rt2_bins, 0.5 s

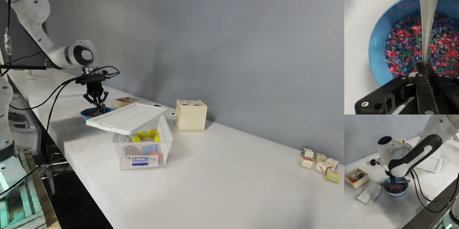R 419 159 84, 8 -14 -99, -85 51 -14, 8. Camera 60 -749 367, 68 66 -32, 71 -71 6

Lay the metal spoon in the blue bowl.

0 128 128 128 128 128 128 255
